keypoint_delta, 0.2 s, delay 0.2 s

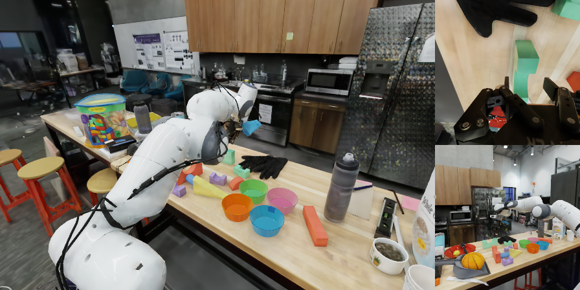R 37 504 1022, -29 94 19, -56 0 -83, 62. Camera 611, -2 44 90, 100 4 0

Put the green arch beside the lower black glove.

R501511495505501503500501496
